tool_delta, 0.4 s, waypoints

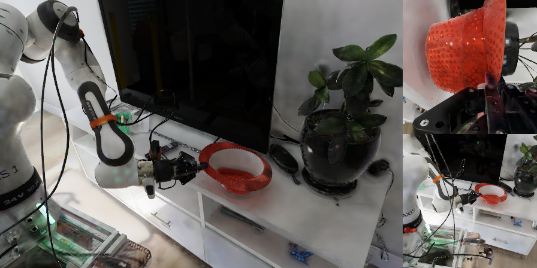R -36 569 685, 98 8 18, 8 -100 0, 5. Camera 685, -4 54 84, 100 8 0

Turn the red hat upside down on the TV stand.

R498483506497499501495
